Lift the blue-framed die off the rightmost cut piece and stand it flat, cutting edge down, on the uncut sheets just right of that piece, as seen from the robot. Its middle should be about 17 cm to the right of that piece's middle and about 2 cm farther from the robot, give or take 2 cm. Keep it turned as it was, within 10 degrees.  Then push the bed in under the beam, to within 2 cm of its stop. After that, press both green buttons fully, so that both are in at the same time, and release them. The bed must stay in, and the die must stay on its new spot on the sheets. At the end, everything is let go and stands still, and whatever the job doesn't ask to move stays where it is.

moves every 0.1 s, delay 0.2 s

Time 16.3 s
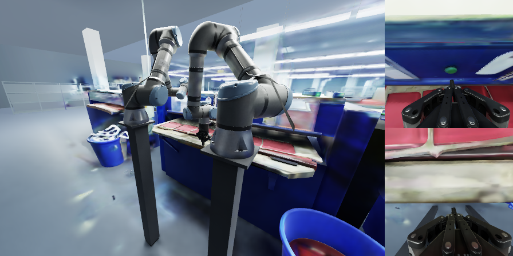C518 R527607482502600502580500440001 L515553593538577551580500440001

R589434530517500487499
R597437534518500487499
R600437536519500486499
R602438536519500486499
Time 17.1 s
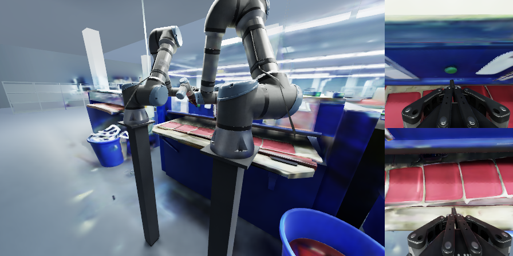C518 R570576498522593529580500440001 L515553593538577551580500440001

R594444539517500486499
R585449539516500487499
R572457539513500490499
R562465539510500492499
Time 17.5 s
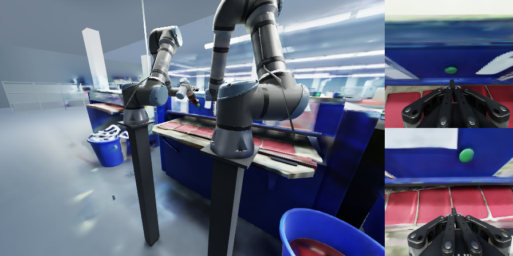C518 R594562507532584543580500440001 L515553593538577551580500440001

R548473537508500494499
R538479534506500496499
R525486525504500497499
R515491516
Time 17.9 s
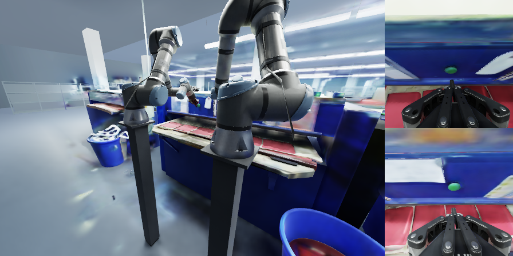C518 R608554517538578550580500440001 L515553593538577551580500440001

R507495509
R503498505
R500499502
hold
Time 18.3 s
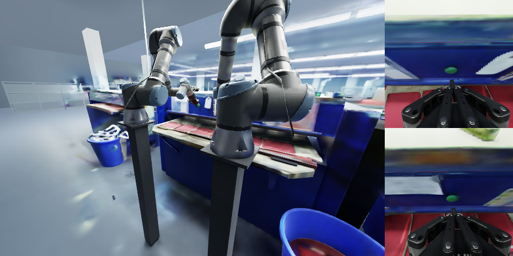C518 R612552520539577551580500440001 L515553593538577551580500440001

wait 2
R502499504 L502500504
R504498507 L505500508
R506497509 L507500511
R508498510 L509500513
R508498509 L508500512
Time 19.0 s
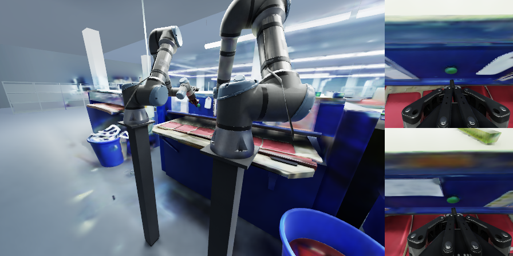C518 R613552522539576552580500440001 L516553594538577551580500440001

R507499507 L507500510
R506500506 L506500509
R505500505 L505500507
R504501503 L504500505
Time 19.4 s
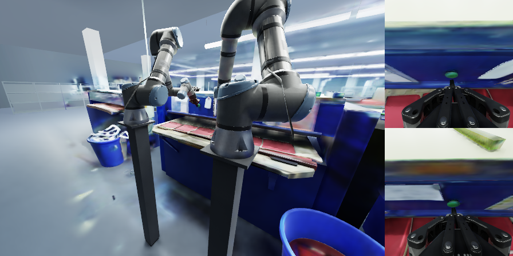C518 R614551524539576552580500440001 L517553597538577551580500440001

R502501502 L503500503
L502500502
L501500501
hold
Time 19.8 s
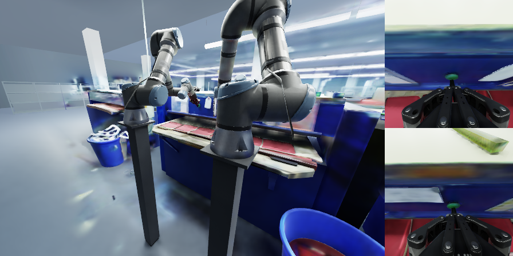C518 R615551525539576552580500440001 L518553598538577551580500440001

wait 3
R501500500 L501500500
L501500501
R501499501
R501499501 L501500502
R501499502
R501500502 L501500502
R501500502
R501500502
hold
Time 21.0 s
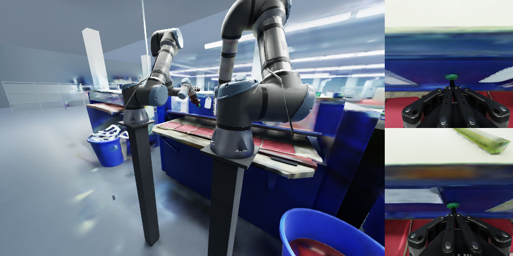C518 R615551525539576551580500440001 L519553598539577551580500440001

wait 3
R495498494 L496498495
R491497488 L491497489
R484493480500500500528 L484493480500500500530
R479489473500500500528 L479489473500500500530
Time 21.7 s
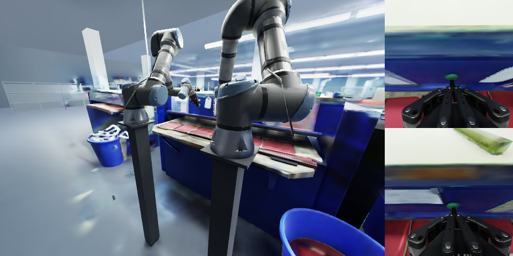C518 R615552525539577551580500440001 L519554598538577551580500440001

R475484469500500500540 L475484469500500500540
R473482466500500500540 L472481466500500500540
R475482469501500500540 L475482469500500500540
R478484473501500500540 L478484473501500500540
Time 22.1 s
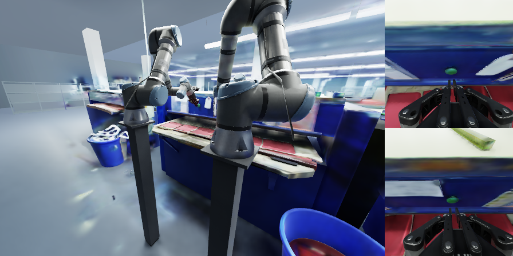C518 R611549518539577551580499440028 L514551591539577551580500440025

R485488481501500500540 L484488481501500500540
R490492488500500500540 L490492488501500500540
R494495493500500500536 L494495493500500500540
R497497496500500500522 L496497496500500500530
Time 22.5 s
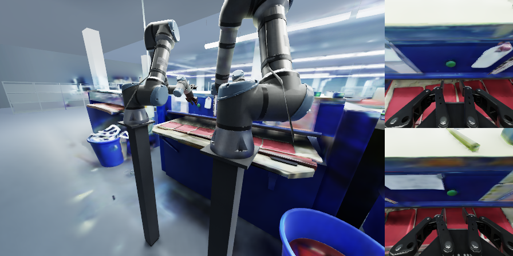C518 R606546513539576551580500440065 L509548585539577551580500440057

R498498498500500500511 L498498498500500500517
R499499498500500500507 L498499499500500500510
L498499500500500500505
hold
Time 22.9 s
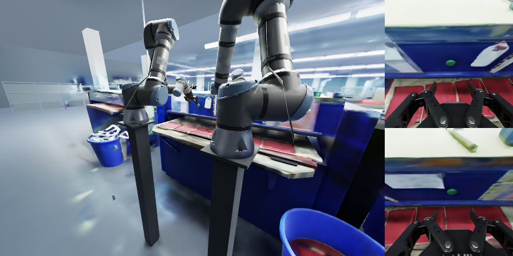C518 R605545512539577551580500440088 L509547584539577551580500440086

hold
hold
hold
hold
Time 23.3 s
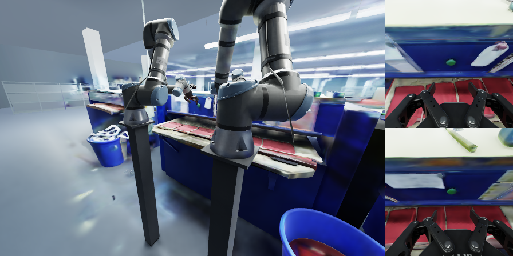C518 R605545511539577551580500440088 L508547584539577551580500440087

hold
hold
hold
hold
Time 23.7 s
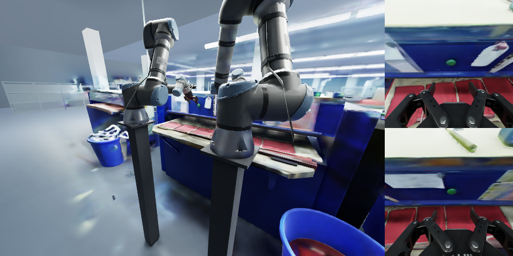C518 R605545511539577551580500440088 L508547584539577551580500440087

hold
hold
hold
hold
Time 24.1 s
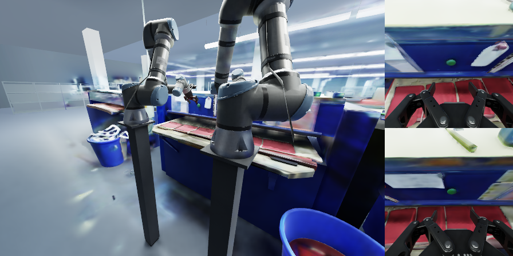C518 R605545511539577551580500440088 L508547585539577551580500440087

hold
hold
hold
hold
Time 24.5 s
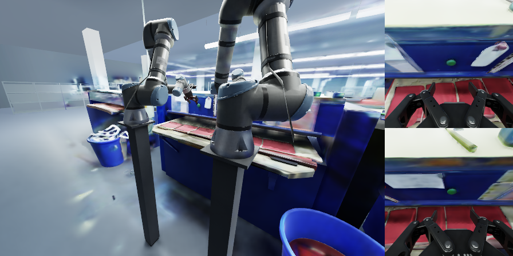C518 R605545512539577551580500440088 L508547585539577551580500440087

done
